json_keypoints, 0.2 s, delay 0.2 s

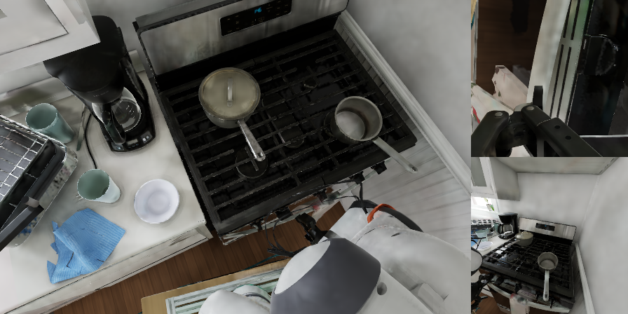R 190 -223 -9, 53 14 -84, 78 31 54, 70. Camera 152 30 894, 33 -11 -94, -24 -97 2
{"arm": {"points": [127.1, -239.1, 91.5, 154.9, -236.5, -33.6, 225.4, -209.0, 15.0]}}

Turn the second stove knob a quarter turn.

{"arm": {"points": [128.5, -240.4, 91.3, 156.4, -238.2, -33.8, 227.0, -210.4, 14.9]}}
